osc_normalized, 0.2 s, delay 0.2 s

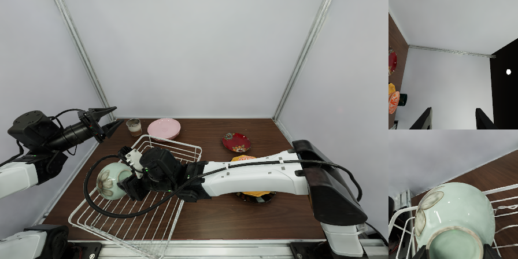R 164 217 174, 27 88 -39, 90 -37 -21, 53. L 315 268 315, 65 -75 12, 5 20 98, 44. Camera -87 6 582, 77 0 -63, 0 -100 0

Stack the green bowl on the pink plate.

[0.117, -0.094, 0.070, 0.085, 0.082, 0.022, 0.72, 0.027, 0.016, -0.055, 0.015, 0.011, -0.026, 0.06]
